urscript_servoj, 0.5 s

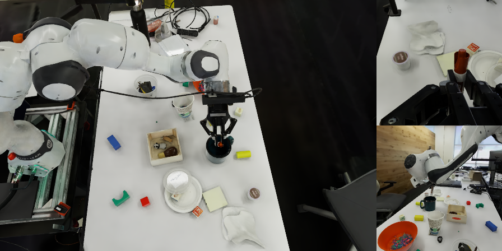R joints 8 43 4 -81 -57 100 -52, 699 -71 199, 0 -82 -58, -100 1 -2, 17. Camera 565 -399 999, 3 45 -89, 100 -8 -1
servoj([0.1351, 0.7501, 0.0756, -1.4141, -0.9967, 1.7391, -0.9145])
rq_move(206)

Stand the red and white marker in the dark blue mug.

servoj([0.1707, 0.9083, 0.0630, -1.3108, -1.0275, 1.7561, -0.8949])
rq_move(255)
